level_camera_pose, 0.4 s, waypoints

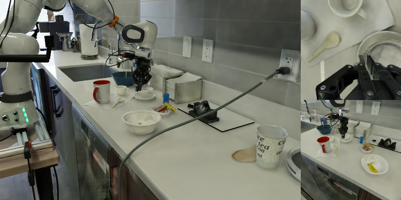R -63 392 1315, -19 97 -14, 79 24 56, 13. Camera 451, 0 33 95, 100 0 0
R484598579481597486579524556013

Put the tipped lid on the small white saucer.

R485605578481597485579524556012
